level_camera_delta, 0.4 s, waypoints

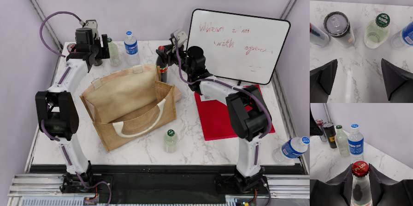R -2 736 667, -68 -4 73, 73 1 68, 26. L -289 788 709, -5 55 83, 100 1 6, 78. Camera 970, -3 87 48, 100 4 0

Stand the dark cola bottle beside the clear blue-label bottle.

R500469499500500500474 L500500500500500500501
